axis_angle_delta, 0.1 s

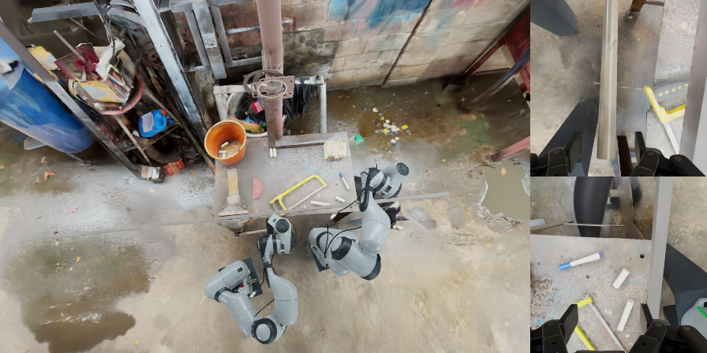R 211 -616 291, 7 19 -98, -97 25 -3, 70. L 166 -84 172, 7 -4 -100, 97 -21 8, 60. Camera 4 -6 1889, 29 -5 -96, -34 -94 -6

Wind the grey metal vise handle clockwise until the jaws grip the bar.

right position: 0.0 0.0 0.0; gripper: 7.0
left position: -0.4 0.4 4.7; rotation: 0.97 -0.22 -0.02 1.5; gripper: 6.0
